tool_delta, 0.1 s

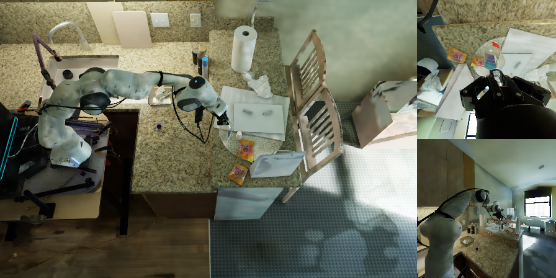R 104 1306 764, 42 91 -3, 4 1 100, 22. Camera 1641, 1 89 45, 100 -1 0

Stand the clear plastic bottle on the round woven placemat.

R488495539498500500478
